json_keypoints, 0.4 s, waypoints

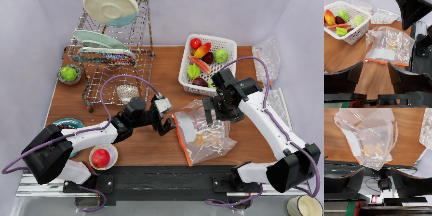R 203 -224 179, 21 0 -98, 13 -99 3, 85. L 241 -28 144, 37 -87 -32, -92 -39 -1, 79. Camera -171 13 954, 49 -1 -87, 0 -100 1
{"right": {"points": [177.4, -224.3, 296.3, 196.1, -172.4, 177.5, 209.7, -276.5, 180.6]}, "left": {"points": [196.5, 76.2, 183.2, 195.0, -47.5, 143.8, 286.4, -9.1, 144.6]}}

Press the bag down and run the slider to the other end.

{"right": {"points": [171.6, -233.5, 332.8, 208.0, -174.8, 221.4, 222.2, -279.0, 220.8]}, "left": {"points": [168.5, 81.8, 219.1, 160.0, -31.8, 154.2, 256.8, 10.3, 153.6]}}
